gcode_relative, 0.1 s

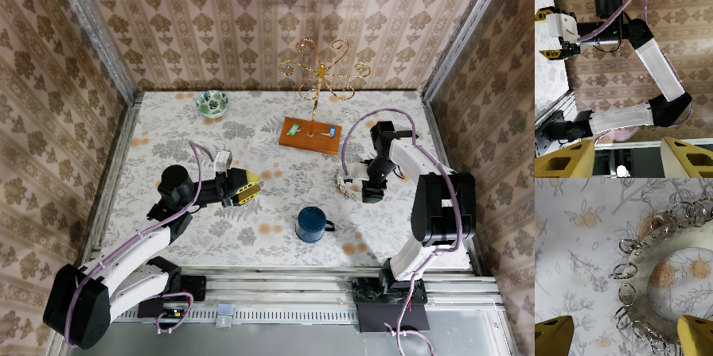R 294 -263 73, 0 15 -99, 100 -3 -1, 65. L 194 59 276, 17 -98 2, -3 1 100, 39. Camera -178 12 966, 49 2 -87, 2 -100 -2

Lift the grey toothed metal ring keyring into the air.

T1 G91 G1 X1.1 Y-1.6 Z-1.9 A0.1 B-0.1 C0.1 S64.5
T2 G91 G1 X0.0 Y0.0 Z0.0 A0.0 B0.0 C0.0 S39.8
